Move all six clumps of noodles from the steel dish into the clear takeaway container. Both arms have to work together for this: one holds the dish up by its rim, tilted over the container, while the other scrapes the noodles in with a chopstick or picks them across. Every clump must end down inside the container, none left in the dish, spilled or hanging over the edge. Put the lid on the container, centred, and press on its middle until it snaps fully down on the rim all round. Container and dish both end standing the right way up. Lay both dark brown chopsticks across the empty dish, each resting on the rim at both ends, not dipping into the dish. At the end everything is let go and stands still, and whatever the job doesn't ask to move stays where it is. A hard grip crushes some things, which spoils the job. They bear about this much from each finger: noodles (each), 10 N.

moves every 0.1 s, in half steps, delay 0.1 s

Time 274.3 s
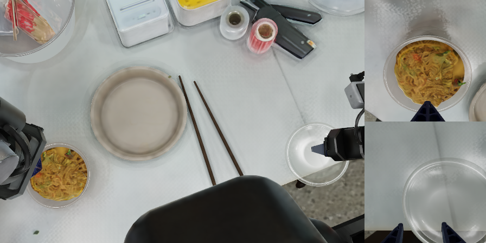C579 R569752286456589514589543513038e620625272 L440734275500600500537500593000e398659225

R513508489504518532500
R518508488504518532500
R523510485502520530500
R523510485502520530500
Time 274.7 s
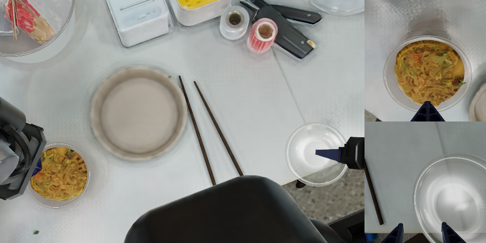C579 R570752284437574523577563505038e624632270 L440734275500600500537500593000e398659225

R526510480504520530500
R528510481504520530500
R532512475502520530500
R533512476502520530500
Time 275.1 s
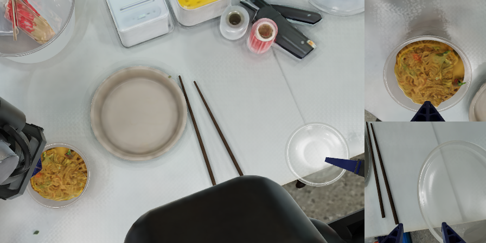C579 R574753280425557535560580497038e630646261 L440734275500600500537500593000e398659225

R539512471502520530500
R541512472502520530500
R541514470502520530495
R539514469504518530495
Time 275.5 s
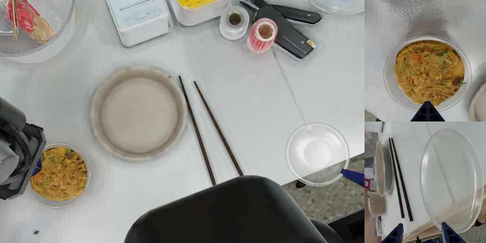C579 R581754274420537547537592491037e632662248 L440734275500600500537500593000e398659225

R536520473505518528495
R531526479502516523500
R520522487502510515500
R517520505503510503500e463546422
